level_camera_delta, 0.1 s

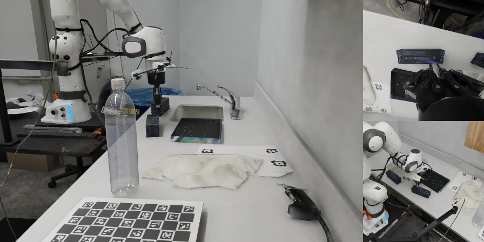R -104 304 1227, 1 100 -1, -8 1 100, 18. Camera 387, 0 28 96, 100 1 0

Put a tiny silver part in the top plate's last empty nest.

R537495469500500502501
